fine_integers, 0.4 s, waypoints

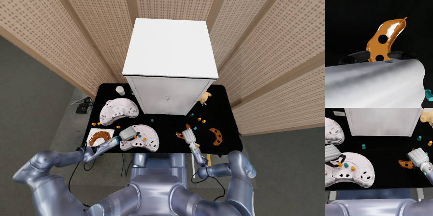R 312 -237 35, 4 1 -100, 94 33 4, 33, tips 5 99 112, -7 129 139, -14 88 86, -30 82 72, -47 87 67. L 295 181 80, -23 -26 -94, 74 -67 0, 16, tips -14 108 109, -3 124 138, 8 84 88, 24 83 75, 41 91 65. Camera 222 -24 901, 37 -1 -93, 0 -100 2
31228,-23701,3548,17972,25465,466,3333,537,9948,11207,-673,12902,13899,-1369,8822,8575,-2954,8200,7249,-4697,8731,6655,29465,18139,8001,27034,12011,-4771,1621,-1392,10795,10864,-331,12442,13772,833,8412,8837,2379,8349,7478,4090,9097,6509

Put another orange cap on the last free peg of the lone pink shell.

31221,-23715,3548,17975,25465,452,3868,539,9954,11194,-673,12866,13890,-1369,8822,8575,-2954,8200,7249,-4697,8731,6656,28697,19703,7300,26986,12106,-4761,0,-1391,10792,10873,-331,12442,13772,833,8412,8837,2379,8349,7478,4091,9097,6510
